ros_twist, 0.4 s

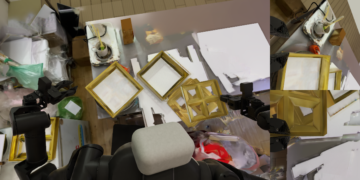R 373 -471 144, 45 12 -89, 24 -97 -1, 2. L 369 431 255, 59 -43 -68, -59 -81 1, 35. Camera 155 69 1102, 23 1 -97, 5 -100 0

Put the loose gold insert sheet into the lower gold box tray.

right_twist: {linear: {x: 0.006, y: 0.003, z: -0.001}, angular: {x: 0.00, y: 0.00, z: 0.01}}
right_gripper: {position: 0.000}
left_twist: {linear: {x: 0.000, y: 0.000, z: 0.000}, angular: {x: 0.00, y: 0.00, z: 0.00}}
left_gripper: {position: 0.035}
